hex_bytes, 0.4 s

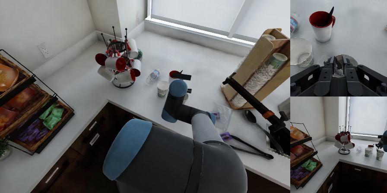R 222 648 544, 29 75 60, 94 -10 -32, 16. Camera 817, 0 80 60, 100 0 0

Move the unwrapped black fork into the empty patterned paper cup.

8037FE833800800800D14
